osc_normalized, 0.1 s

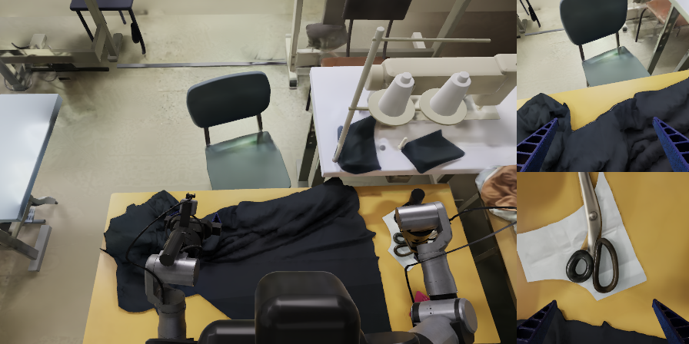R 383 -474 107, 7 -29 -95, -97 -26 1, 102. L 445 222 254, 81 -12 -57, -16 -99 -2, 103. Camera 3 44 1317, 48 -1 -88, -2 -100 0

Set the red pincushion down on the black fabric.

[0.000, -0.003, -0.005, 0.000, 0.000, 0.000, -1.00, 0.000, 0.000, 0.000, 0.000, 0.000, 0.000, -1.00]
